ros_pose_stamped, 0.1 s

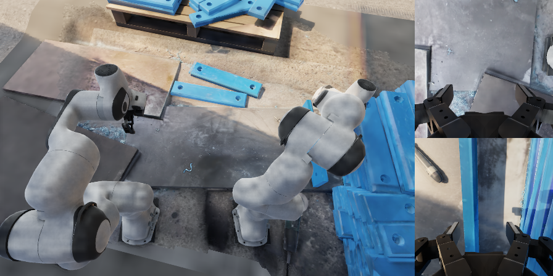R 386 -665 198, -1 -6 -100, -3 -100 6, 64. L 329 274 311, 0 1 -100, -100 3 0, 85. Camera -172 -43 1160, 45 -1 -89, 1 -100 2
right_pose: {position: {x: 0.3861, y: -0.6651, z: 0.1976}, orientation: {x: 0.999, y: -0.015, z: -0.005, w: 0.030}}
right_gripper: {position: 0.0639}
left_pose: {position: {x: 0.3292, y: 0.2743, z: 0.3108}, orientation: {x: -0.698, y: 0.716, z: 0.004, w: 0.001}}
left_gripper: {position: 0.0849}

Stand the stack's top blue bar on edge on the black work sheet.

right_pose: {position: {x: 0.3795, y: -0.6433, z: 0.1987}, orientation: {x: 1.000, y: -0.014, z: -0.016, w: 0.008}}
right_gripper: {position: 0.0642}
left_gripper: {position: 0.0850}
